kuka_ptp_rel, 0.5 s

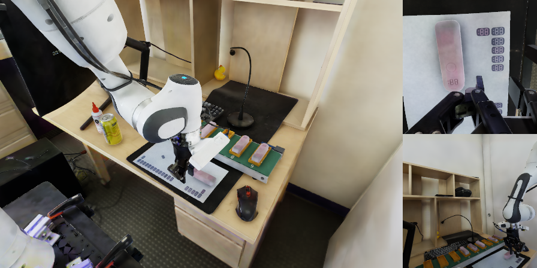R joints -33 17 13 -142 -7 157 -101, 443 -147 55, -2 2 -100, -100 6 2, 36. Camera 86 -468 632, 62 45 -64, 58 -81 -1

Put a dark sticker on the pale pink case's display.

PTP_REL {A1 1.32, A2 4.10, A3 -1.85, A4 0.65, A5 -3.61, A6 3.33, A7 2.29}
GRIP(36.6)
